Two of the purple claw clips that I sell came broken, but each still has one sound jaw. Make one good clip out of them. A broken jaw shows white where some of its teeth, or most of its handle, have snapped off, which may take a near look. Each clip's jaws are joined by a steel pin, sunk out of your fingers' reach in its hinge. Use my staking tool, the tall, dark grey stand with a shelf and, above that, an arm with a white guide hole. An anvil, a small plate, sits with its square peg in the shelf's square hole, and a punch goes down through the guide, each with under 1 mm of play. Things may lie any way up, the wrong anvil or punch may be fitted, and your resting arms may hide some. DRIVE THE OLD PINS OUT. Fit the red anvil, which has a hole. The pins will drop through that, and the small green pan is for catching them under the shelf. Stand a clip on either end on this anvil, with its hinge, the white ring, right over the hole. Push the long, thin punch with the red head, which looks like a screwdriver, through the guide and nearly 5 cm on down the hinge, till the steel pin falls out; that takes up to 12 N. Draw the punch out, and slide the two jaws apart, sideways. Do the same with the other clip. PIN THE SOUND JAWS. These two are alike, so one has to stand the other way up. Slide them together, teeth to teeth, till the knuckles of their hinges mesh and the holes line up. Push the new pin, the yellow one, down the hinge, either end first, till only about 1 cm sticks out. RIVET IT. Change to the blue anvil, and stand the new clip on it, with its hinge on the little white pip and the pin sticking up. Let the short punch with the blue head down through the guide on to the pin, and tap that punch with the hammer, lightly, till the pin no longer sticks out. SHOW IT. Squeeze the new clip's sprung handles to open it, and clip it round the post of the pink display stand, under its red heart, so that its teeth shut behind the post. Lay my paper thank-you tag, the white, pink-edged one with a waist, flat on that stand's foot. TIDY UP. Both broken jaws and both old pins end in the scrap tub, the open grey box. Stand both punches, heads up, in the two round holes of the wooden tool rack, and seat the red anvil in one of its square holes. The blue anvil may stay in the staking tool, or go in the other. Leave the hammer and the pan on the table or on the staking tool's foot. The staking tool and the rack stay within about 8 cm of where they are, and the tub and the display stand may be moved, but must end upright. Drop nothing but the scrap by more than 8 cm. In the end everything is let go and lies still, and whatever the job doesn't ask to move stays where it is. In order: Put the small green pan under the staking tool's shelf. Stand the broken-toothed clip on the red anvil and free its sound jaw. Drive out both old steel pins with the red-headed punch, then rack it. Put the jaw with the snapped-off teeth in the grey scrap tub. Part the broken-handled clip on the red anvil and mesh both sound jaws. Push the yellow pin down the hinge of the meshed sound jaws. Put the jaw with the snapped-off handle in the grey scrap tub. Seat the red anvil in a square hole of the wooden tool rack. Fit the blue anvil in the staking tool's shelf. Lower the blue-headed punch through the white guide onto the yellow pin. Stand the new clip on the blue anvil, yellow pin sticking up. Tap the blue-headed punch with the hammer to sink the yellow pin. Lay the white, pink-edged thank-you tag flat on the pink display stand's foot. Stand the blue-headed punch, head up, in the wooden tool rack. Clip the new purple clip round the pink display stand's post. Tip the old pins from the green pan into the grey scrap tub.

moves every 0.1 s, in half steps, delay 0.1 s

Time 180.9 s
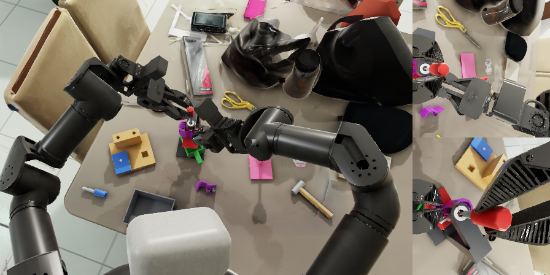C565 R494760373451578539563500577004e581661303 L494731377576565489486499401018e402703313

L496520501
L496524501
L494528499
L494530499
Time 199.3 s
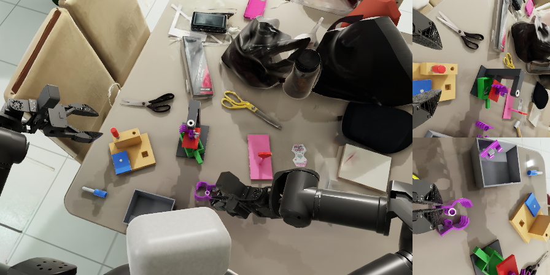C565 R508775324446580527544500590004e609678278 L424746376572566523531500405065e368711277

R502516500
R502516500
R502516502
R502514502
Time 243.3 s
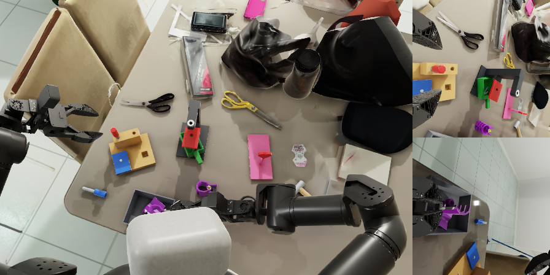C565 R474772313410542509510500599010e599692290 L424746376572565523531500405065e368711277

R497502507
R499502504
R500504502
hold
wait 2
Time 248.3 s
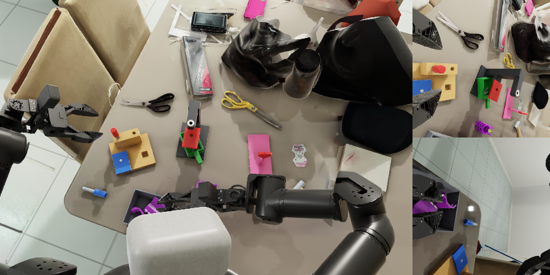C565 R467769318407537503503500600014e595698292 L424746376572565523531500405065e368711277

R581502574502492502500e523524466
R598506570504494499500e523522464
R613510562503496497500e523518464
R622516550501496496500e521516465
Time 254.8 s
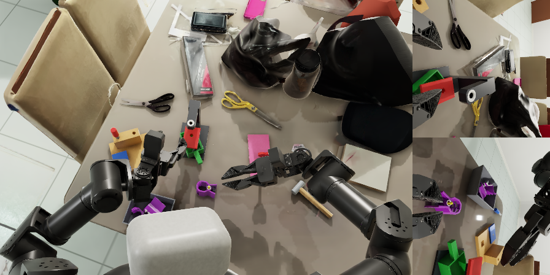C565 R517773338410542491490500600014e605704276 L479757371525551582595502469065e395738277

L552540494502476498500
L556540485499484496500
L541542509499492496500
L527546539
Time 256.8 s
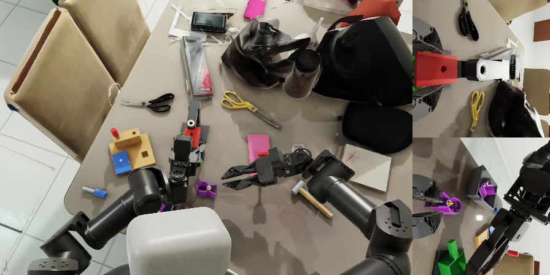C565 R517773338410542491490500600014e605704276 L492768377514550586599500484052e413746278

L470438484500490500490
L458442477502484500490
L451466472502482500490
L459484472500486498490
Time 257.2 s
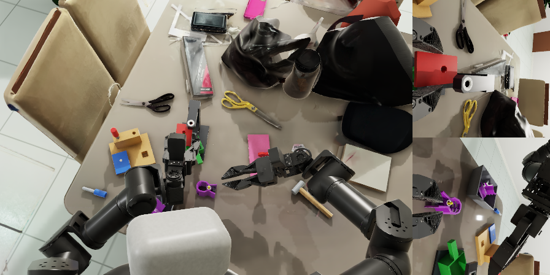C565 R517773338410542491490500600014e605704276 L485759373506550587600500493052e413746277

L474492485500492500490
L479492488500492500490
L475490487500492500490
L476490487500492500490
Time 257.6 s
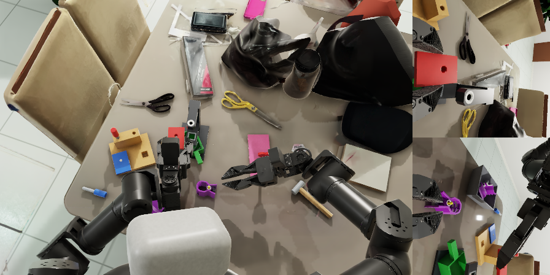C565 R517773338410542491490500600014e605704276 L480757370500550587600500500052e412747273

L479492490500492500490e513512475
L486494491e518514473
L488494492500496498490
L487494495
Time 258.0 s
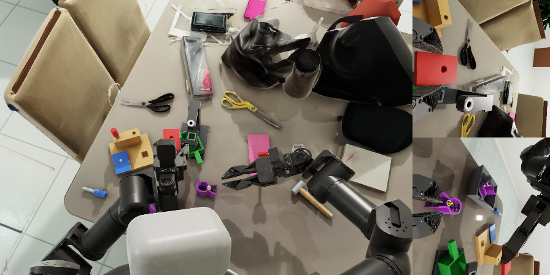C565 R517773338410542491490500600014e605704276 L476755368497550587600500504052e414749270

L488496494500496500490
L488496494500494500490
L488496494e514508482
L493496495e516508482
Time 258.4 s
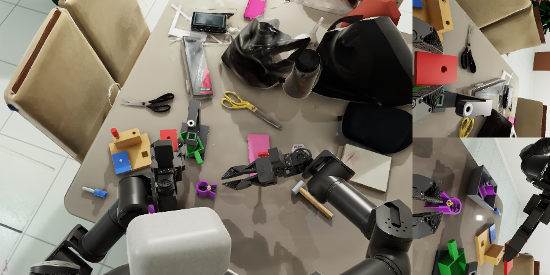C565 R517773338410542491490500600014e605704276 L474754367494550586600500507052e414750268

L495498497
hold
hold
hold
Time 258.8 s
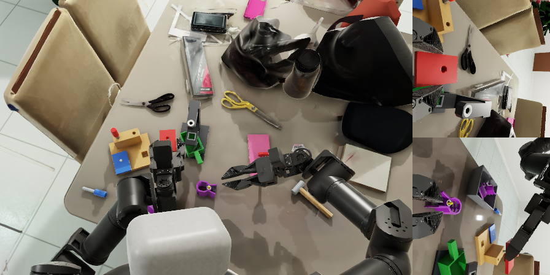C565 R517773338410542491490500600014e605704276 L474754367494550586600499507052e416751265

L487520497500494500490e498504484
L458568487496480499490e490510449
L430622465493472497490e484512411
L418640445496472501490e477506388
L424626435497476505490e478498396
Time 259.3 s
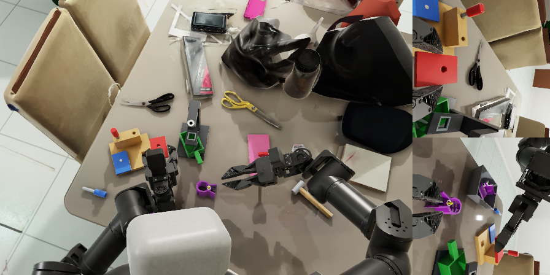C565 R517773338410542491490500600014e605704276 L463768364482550585597497523052e414752255

L453582447499486504490e486496429
L482536473e493496469
L496510493
hold
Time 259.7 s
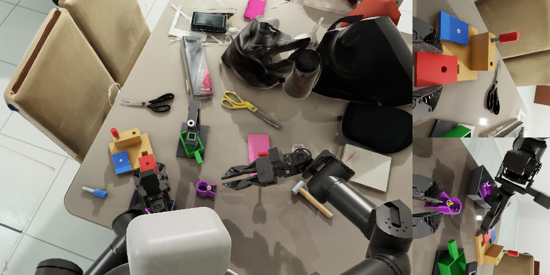C565 R517773338410542491490500600014e605704276 L455782356473550583595500531052e412752243

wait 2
L491504523
L485506540
L483502535
L488502529502500502490
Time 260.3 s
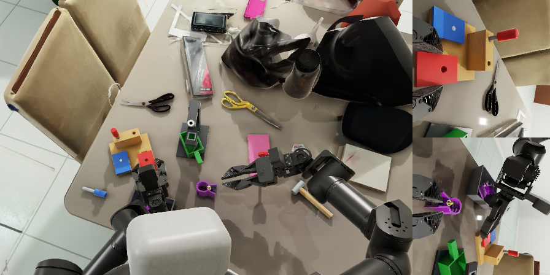C565 R517773338410542491490500600014e605704276 L453783360473550583595500531052e412752245

L490504527
L486502528
L489500523
L492500518
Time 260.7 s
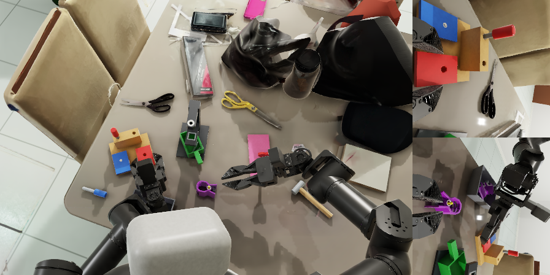C565 R517773338410542491490500600014e605704276 L451784365473549583595500531052e411752248

L496504509e489496513
L498506502e488496509
L500506500
L502508500
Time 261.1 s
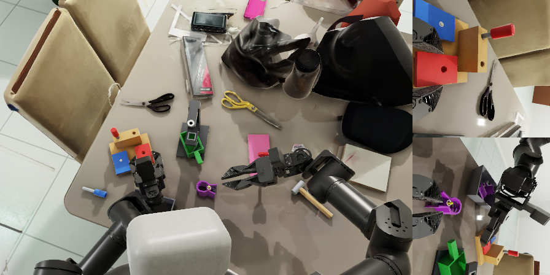C565 R517773338410542491490500600014e605704276 L450784367473549583595500531052e410751250

L500510500
L500510500
L500512500
L500510498
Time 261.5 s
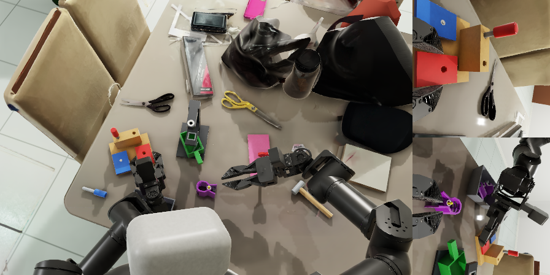C565 R517773338410542491490500600014e605704276 L451786367473548583595499531052e410751250

L500506498
hold
hold
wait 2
L500500498500500500515
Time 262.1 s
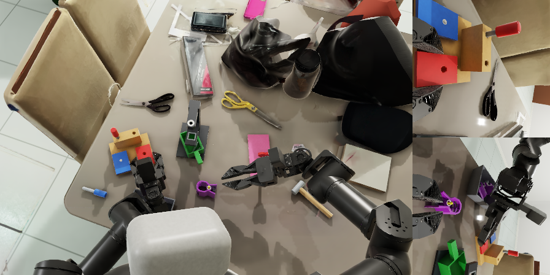C565 R517773338410542491490500600014e605704276 L451787367473549583595500531052e410751250

L500500498500502500515
L500500498500502500513
L500500500500500500506
hold
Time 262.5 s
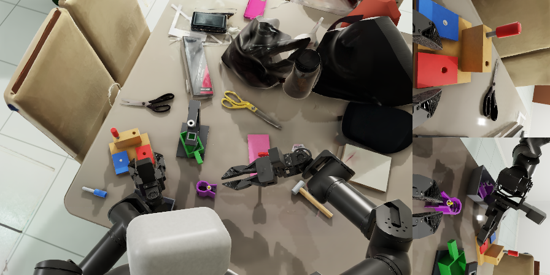C565 R517773338410542491490500600014e605704276 L450787367473549583595500530065e410751250

hold
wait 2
L504492489
L507484478
L510486473
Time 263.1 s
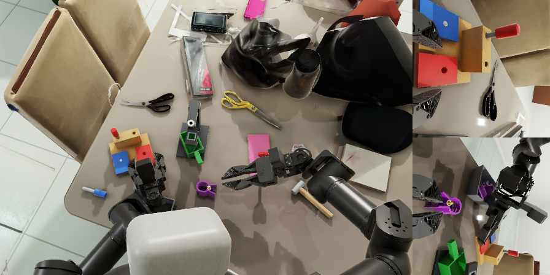C565 R517773338410542491490500600014e605704276 L451785365473548583595500531065e410751249

L507494484
L503496487
L503494485
L505494485
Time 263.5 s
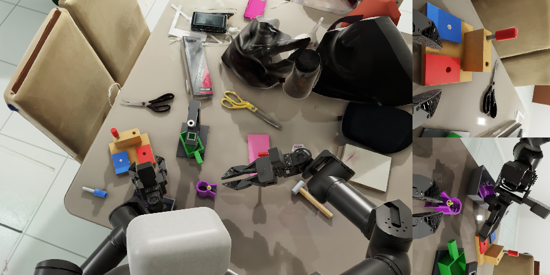C565 R517773338410542491490500600014e605704276 L452784362474549583595499531065e410751247

L504494489
L502496489
L502496489
L504496489
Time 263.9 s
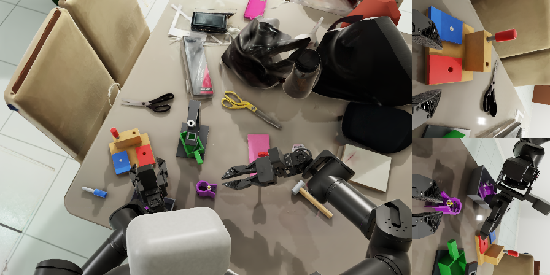C565 R517773338410542491490500600014e605704276 L453783360474549583595499531065e409751246

L502496491
L501498494
hold
hold
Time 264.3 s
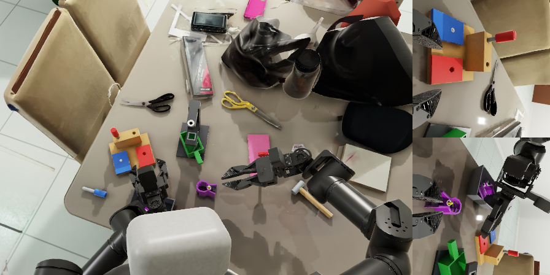C565 R517773338410542491490500600014e605704276 L453782359474549583595499531065e408751245

hold
L452510488498500500500e466488479
L374510469498498498500e406458446
L357500467498498502500e392446443
L420492483e444468470
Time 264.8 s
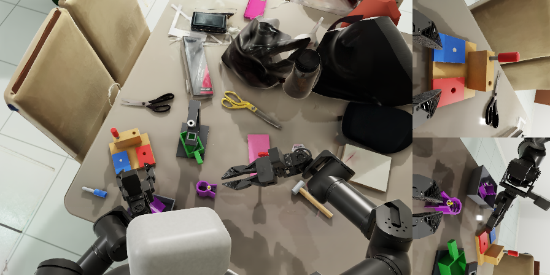C565 R517773338410542491490500600014e605704276 L435783354474550583595500530065e399747239

L481494496
hold
hold
hold
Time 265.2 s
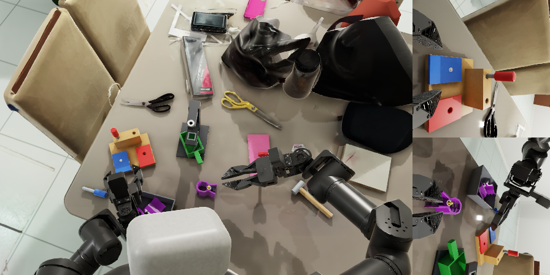C565 R517773338410542491490500600014e605704276 L433782354473549583595500530065e394744237

L492516527
L485530551
L483520541
L490508521
L498502509
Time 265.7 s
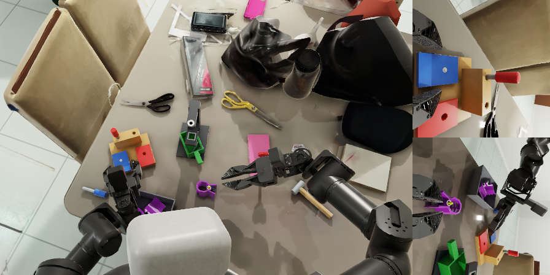C565 R517773338410542491490500600014e605704276 L431787361474550583595501530065e395745240

L499500504
L501498504500498498460
L500498502500498498460
L498498502502500500460
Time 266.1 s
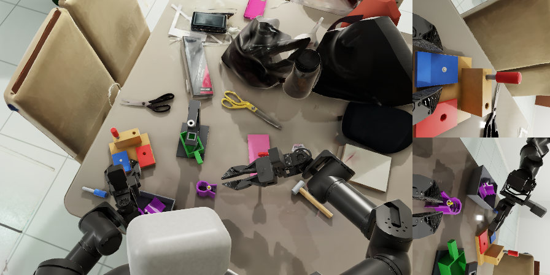C565 R517773338410542491490500600014e605704276 L431787361474550582595500531054e395745241

L498498502502500500460
L498500500500500500460
L498498500500500500460
L498492502
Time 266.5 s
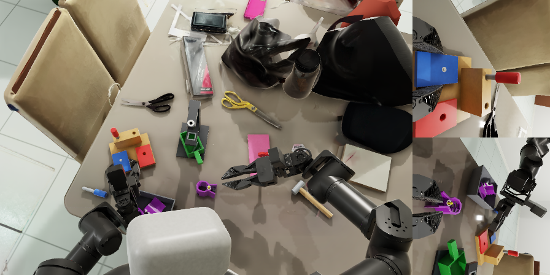C565 R517773338410542491490500600014e605704276 L431787361474550583595500531052e395745241

L500486502
L500482502
L500482502
L500442502
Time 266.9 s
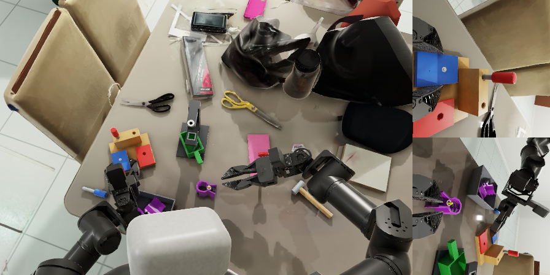C565 R517773338410542491490500600014e605704276 L431785361474550582595500531052e395745241

L500402500
L500422508
L501470506
L502500500
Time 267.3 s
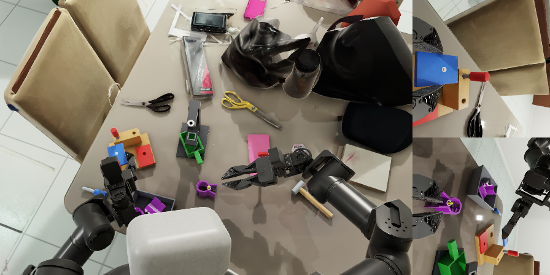C565 R517773338410542491490500600014e605704276 L430772361473550583595500531052e393744244

hold
hold
L528502504500504498490e510506510
L594504515497518497490e533518536
L674498524497534495490e559528569
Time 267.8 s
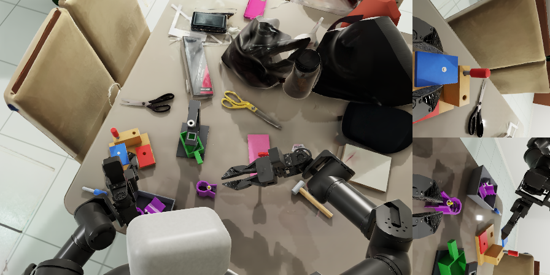C565 R517773338410542491490500600014e605704276 L435773362476550583596500528052e395745246

L731480525499546494490e577528593
L747462513502552498490e581518603
L715452500507548503490e572506590
L640462495507534503490e546500559
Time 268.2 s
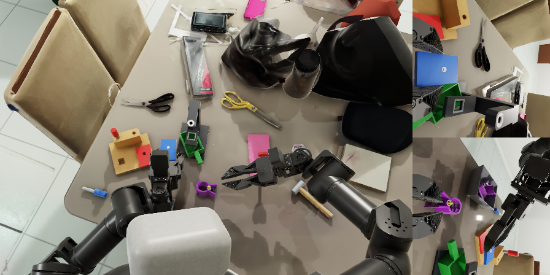C565 R517773338410542491490500600014e605704276 L478768365504551586600499497052e408749262

L559484497502514502490e520498526
L513498501
hold
hold
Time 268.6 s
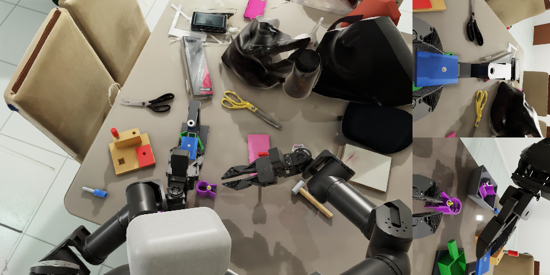C565 R517773338410542491490500600014e605704276 L490765365512550586599500487052e413749269

hold
L505504521
L507506541
L502502534500502500490
L501502531
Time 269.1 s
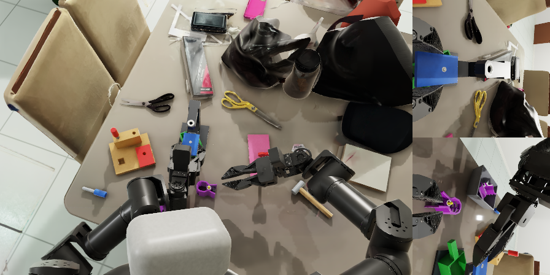C565 R517773338410542491490500600014e605704276 L492766369513550586599500486052e414749271

L501504531
L501502531
L501500524e497490521
L498500519e492490518
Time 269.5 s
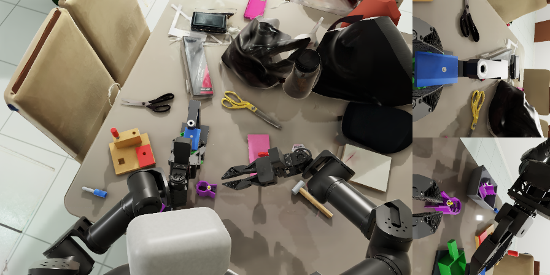C565 R517773338410542491490500600014e605704276 L492767375513550585599499485052e415747275

L498504509
L500506502
L500508500
L498508500
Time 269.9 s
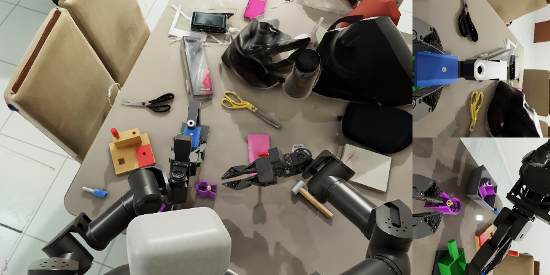C565 R517773338410542491490500600014e605704276 L492767376513550586599500485052e415747277

L498510500
L498512500
L498514498
L498510498
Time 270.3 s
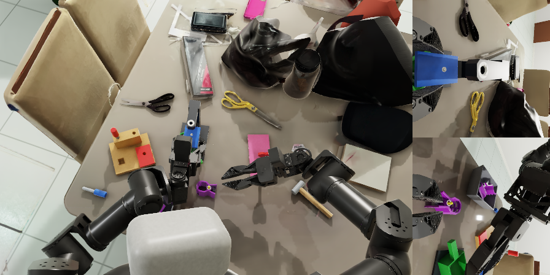C565 R517773338410542491490500600014e605704276 L492769377513550586599500485052e414747277

L500508498e491496504
L500506498e491496504
L500504498
hold
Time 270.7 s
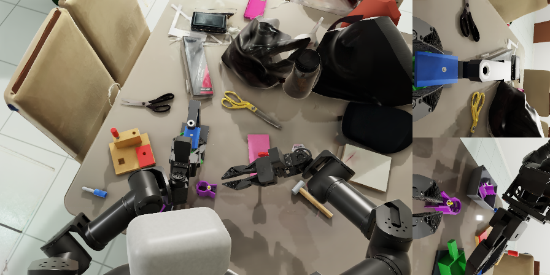C565 R517773338410542491490500600014e605704276 L492770377513550586599500485052e414746277

hold
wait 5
L500502498500500500515
L500502498500500500515
L500502498500500500513
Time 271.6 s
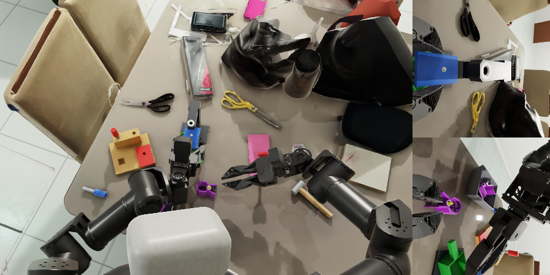C565 R517773338410542491490500600014e605704276 L492770376513550586599500485056e413746277

L498498502500500500505
hold
L498496502
L498496502
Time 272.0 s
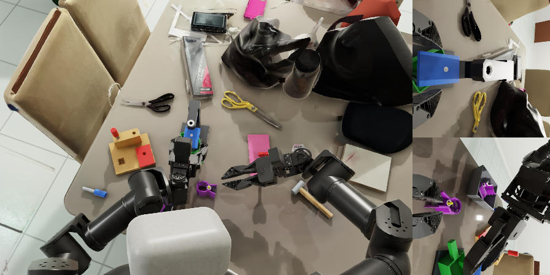C565 R517773338410542491490500600014e605704276 L492771376513550585599500485065e413746277

hold
L496488484
L494480466
L496478458
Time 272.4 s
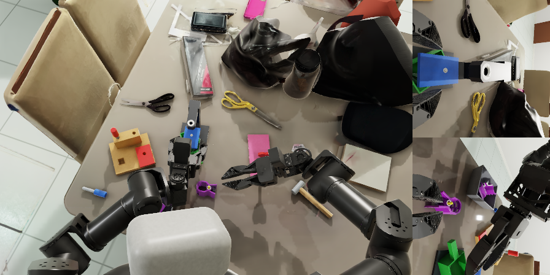C565 R517773338410542491490500600014e605704276 L491768373513550586599500485065e412746276

L496478456
L477488464496514509500
L459498472489526517500
L441496485488526521500
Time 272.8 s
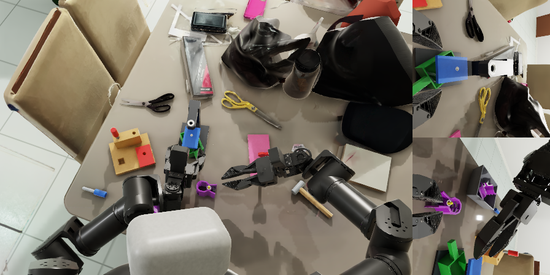C565 R517773338410542491490500600014e605704276 L489766365517554583597503478065e407745274

L442494487489526523500
L443498484491526523495
L444500486490526521495
L445504484488528521494
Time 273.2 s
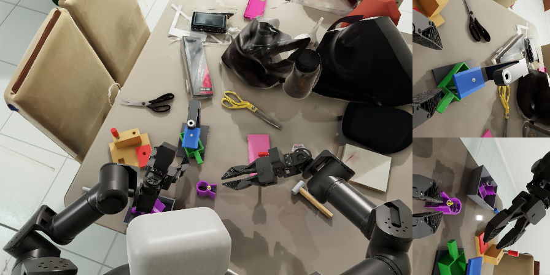C565 R517773338410542491490500600014e605704276 L477768360525566571588516454062e393735280

L444502486489528523500
L443504484489526523500
L445504484488526521500
L445506484488526521500
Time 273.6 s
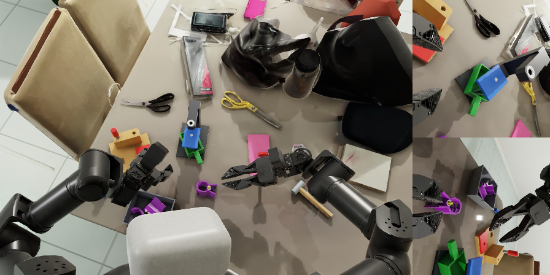C565 R517773338410542491490500600014e605704276 L466769355527577558572524435059e383724285

L443506484489526523500e456428524
L445508482489528523494e458422522
L441510483489528523494
L446510478487528524493
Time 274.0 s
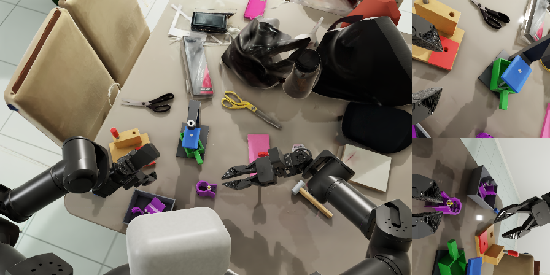C565 R517773338410542491490500600014e605704276 L455771351525586545553527420055e376711288

L446510478487528524500
L448508479488528521500e473426508
L445510476489528523500e473422506
L443512474487528525500
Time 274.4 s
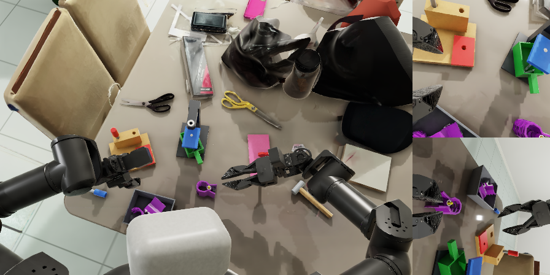C565 R517773338410542491490500600014e605704276 L446773347520592533534525409051e372701290

L447512473487530524500
L449512473486530522494
L444516470485528522494
L444516470485528524494
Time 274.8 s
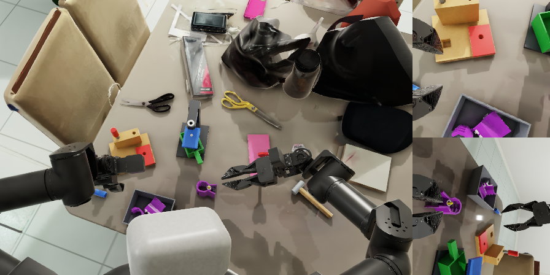C565 R517773338410542491490500600014e605704276 L435775342511597521510520403048e368689290

L444516470487528524500
L451514472486526520500
L455512475488520517500
L463510484491516514500
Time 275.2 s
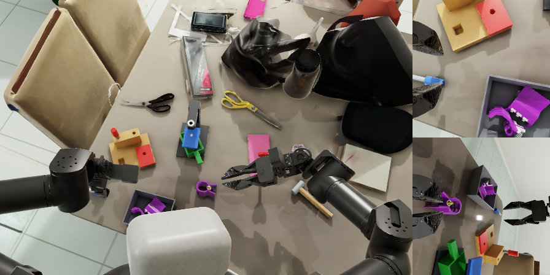C565 R517773338410542491490500600014e605704276 L425777337499599511488511401044e367683288

L479508488495510507500
L482506492495508507495
L482504492494508508495
L484504493495508507500
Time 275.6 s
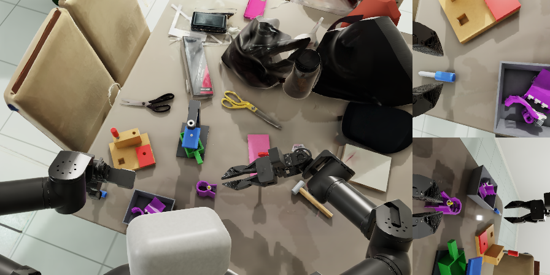C565 R517773338410542491490500600014e605704276 L420778335493600507479505402042e366681287

L487504495497508505500
L490504492497506505500
L487504495497504505500
L488504494497506505500
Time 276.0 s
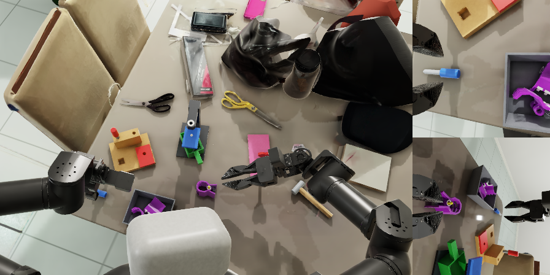C565 R517773338410542491490500600014e605704276 L417779334489599505474502403040e366680287

L488502494497506505500
L493502495
L496502499
hold
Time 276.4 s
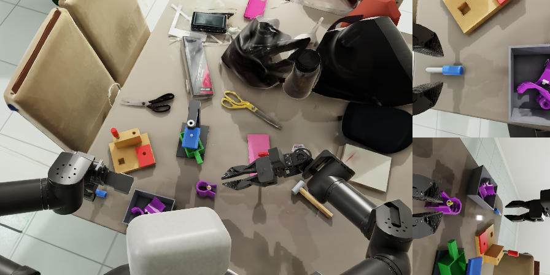C565 R517773338410542491490500600014e605704276 L416779333487599504471500404040e366680287

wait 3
L496530499
L494560499
L494566491
L496542493
